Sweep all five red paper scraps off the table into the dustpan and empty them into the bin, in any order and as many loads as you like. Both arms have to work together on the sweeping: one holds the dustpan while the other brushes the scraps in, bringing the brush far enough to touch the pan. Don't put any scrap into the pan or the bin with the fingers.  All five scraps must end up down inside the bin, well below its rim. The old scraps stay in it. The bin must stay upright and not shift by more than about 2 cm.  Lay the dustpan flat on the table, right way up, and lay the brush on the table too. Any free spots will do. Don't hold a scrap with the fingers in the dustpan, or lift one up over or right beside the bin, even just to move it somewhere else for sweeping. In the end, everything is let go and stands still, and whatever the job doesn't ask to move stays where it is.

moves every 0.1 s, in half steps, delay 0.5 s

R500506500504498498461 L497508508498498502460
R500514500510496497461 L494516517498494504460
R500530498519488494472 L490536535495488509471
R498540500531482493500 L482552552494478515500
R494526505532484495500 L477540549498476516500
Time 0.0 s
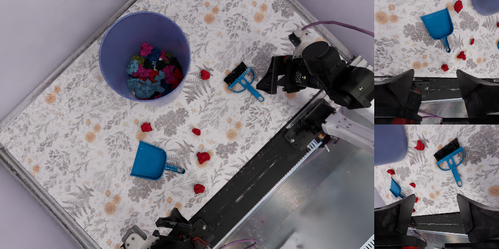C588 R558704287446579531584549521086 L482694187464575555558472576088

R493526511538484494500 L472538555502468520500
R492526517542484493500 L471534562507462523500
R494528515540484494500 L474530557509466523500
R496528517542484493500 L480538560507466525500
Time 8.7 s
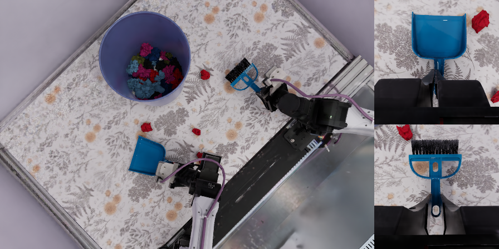C588 R557729286444561556572502570018 L481737219422559522526498597002

L500500500502498502514
L500500498502498500510
L498500498502498500508
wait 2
L500496502
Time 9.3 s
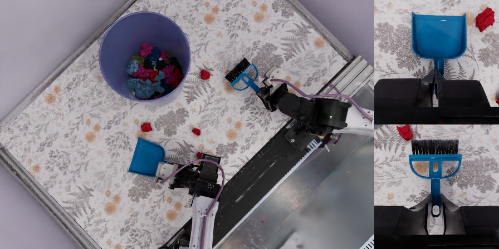C588 R557729286444561556572502570018 L481738218422559522526499597002

L500476502
L500456502
L500442502
L501432506
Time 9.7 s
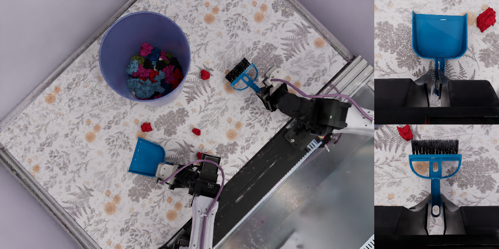C588 R557729286444561556572502570018 L481739218422559521525498597012

L497442512502502500540
L493458511498502500540
L491480511494504501539
L490492515494506501511
L490510515494504501508
L492524519496504500500
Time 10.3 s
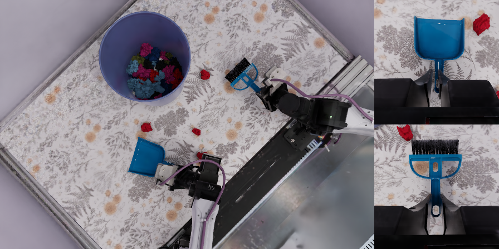C588 R557729286444561556572502570018 L481734218422559522525497597016

L496524515
L497530508
L496530504
L496532500
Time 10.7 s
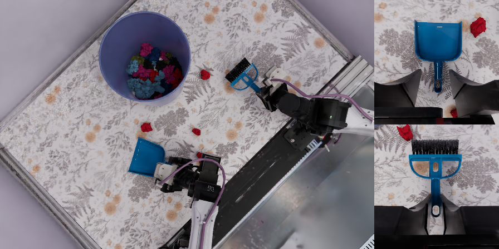C588 R557729286444561556572502570018 L480732219422559522526499597058

L496530500
L496524502
L496522502
L496522502
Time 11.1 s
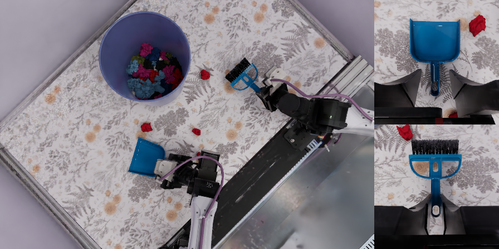C588 R557729286444561556572502570018 L480735221422558522527499596058

L496518500
L496516500
L496514500
L496512498
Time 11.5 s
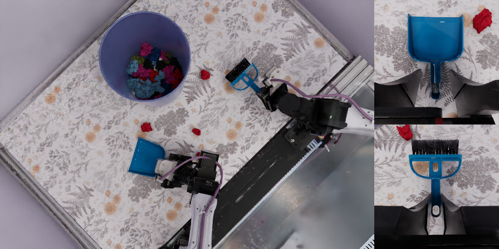C588 R557729286444561556572502570018 L480739221422558522527499596058

L496510496
L496506496
L494504497
L494504497494502499500
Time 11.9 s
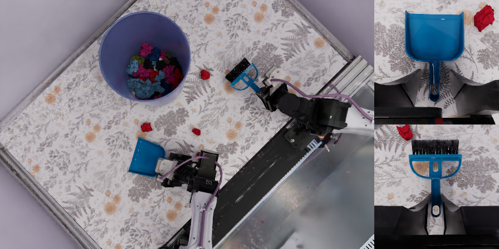C588 R557729286444561556572502570018 L480741221422558522527499596058

L496504496494502499500
L496504496
L500504498
L502504500
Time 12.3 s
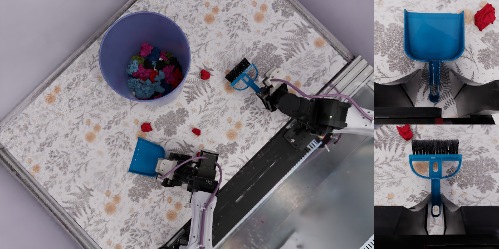C588 R557729286444561556572502570018 L480742221422558523527498596058

L502504500
L504504500
L504504500
L502504500
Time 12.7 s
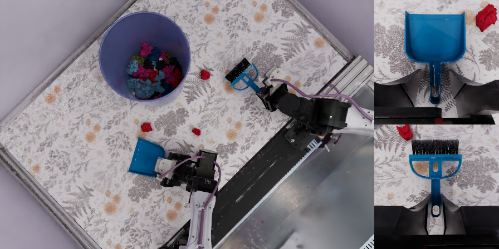C588 R557729286444561556572502570018 L479742221422558522527500596058

L502504500
L502504500
L502502500
L502502500
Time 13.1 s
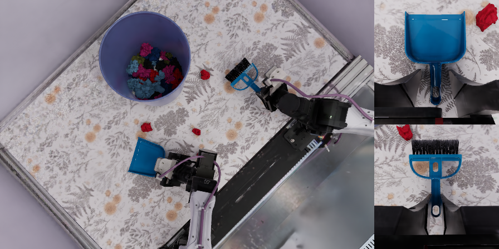C588 R557729286444561556572502570018 L479742221422558522528501596058

L502502500500500498460
L502502500500500498460
L502502498500500500460
L502502496498500500478
L502502498500500500480
L502502498500500500480
L502502496498500500480
L502476496
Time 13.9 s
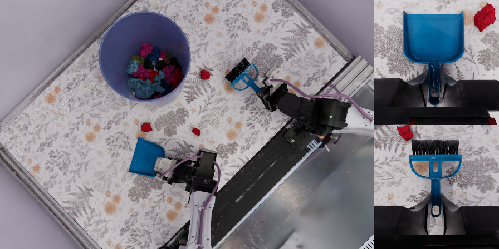C588 R557729286444561556572502570018 L479742222422559523528500596021

L502450496
L502422496
L502394502
L499404510508500503490
L497428510509500505490
L494458505505500506490
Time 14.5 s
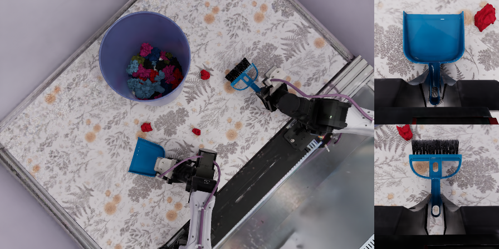C588 R557729286444561556572502570018 L479742221422559522528500596021

L495468507505500506490
L497468512509500505490
L496466517511500505490
L496468517511500505490
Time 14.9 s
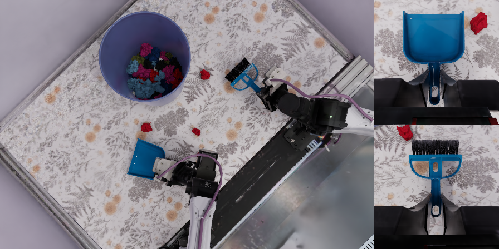C588 R557729286444561556572502570018 L480734220424561521528502596021

L496470517511500505490
L495480511507500505490
L494490503503500506490
L494496499
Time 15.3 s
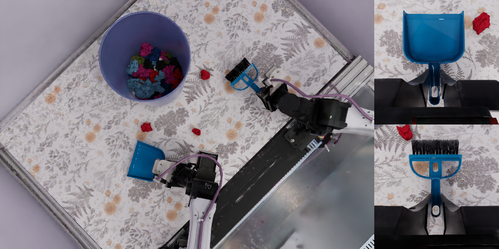C588 R557729286444561556572502570018 L480733219424562520528504596021

L496498498
hold
hold
hold
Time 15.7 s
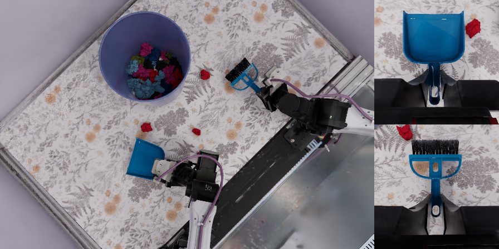C588 R557729286444561556572502570018 L480729221424561522528500596021

hold
hold
R498498496500498498490 L498500500498504498490
R497498494500494496490 L494500503498508498490
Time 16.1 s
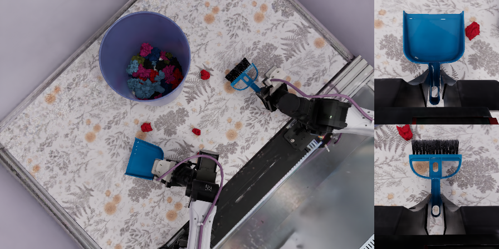C588 R557729286444561556572502570018 L479729221422559522528500596021

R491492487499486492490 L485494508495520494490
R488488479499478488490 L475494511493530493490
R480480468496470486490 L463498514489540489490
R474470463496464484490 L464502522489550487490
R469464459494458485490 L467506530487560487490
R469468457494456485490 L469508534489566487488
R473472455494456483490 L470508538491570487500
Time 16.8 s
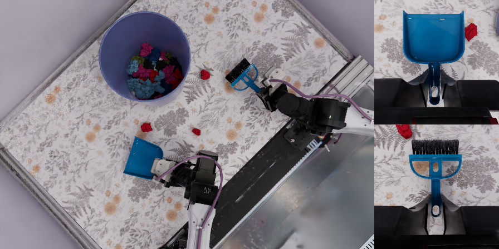C588 R558730285445563555570499571018 L477726221423559525532501595021

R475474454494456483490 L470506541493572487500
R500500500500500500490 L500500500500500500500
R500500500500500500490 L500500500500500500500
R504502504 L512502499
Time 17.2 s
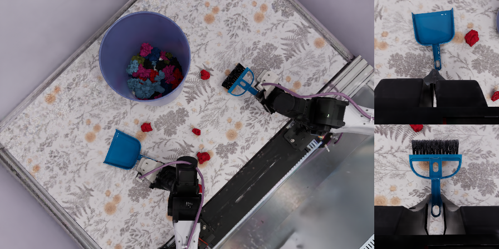C588 R555728282443568547561496579018 L469724221429562533545505589000

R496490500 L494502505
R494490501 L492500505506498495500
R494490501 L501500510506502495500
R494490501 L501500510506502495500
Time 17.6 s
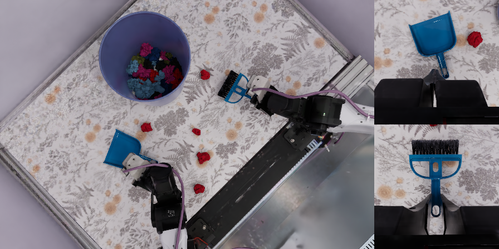C588 R553728279444573538550493587018 L463724221436566539559508581000

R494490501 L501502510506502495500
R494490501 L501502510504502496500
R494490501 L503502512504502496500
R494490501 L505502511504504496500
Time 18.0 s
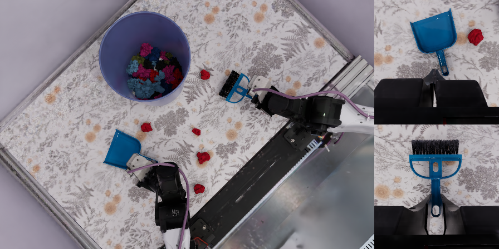C588 R554729279444573539550493586018 L463724220435566538557510582000

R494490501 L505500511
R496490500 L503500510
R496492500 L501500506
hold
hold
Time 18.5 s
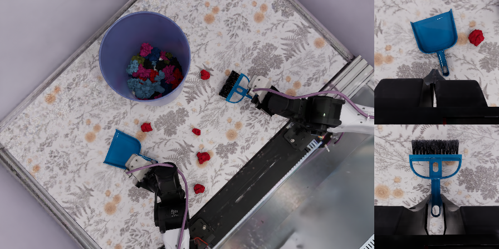C588 R554729279444573539550493586018 L463724220435566538557509582000

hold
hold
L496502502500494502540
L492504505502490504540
